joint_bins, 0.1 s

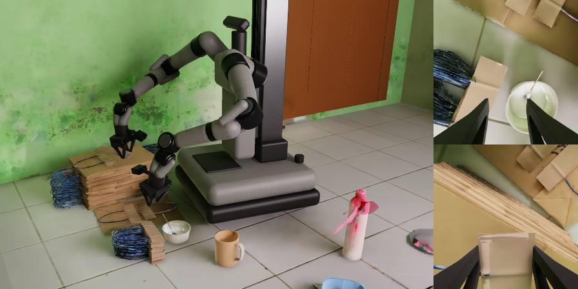R joints -46 47 -58 -99 -30 -7 -80, 473 -158 215, -10 -3 -99, 69 72 -9, 47. L joints -29 61 -49 -111 21 47 -36, 440 203 158, 8 -31 -95, -87 -49 9, 37. Torso joints 11. Base. Camera 740 1683 921, -32 -88 -34, -94 34 0

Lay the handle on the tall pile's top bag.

130 132 130 128 135 138 129 121 134 130 133 128 141 134 139 106 128 128 128 128
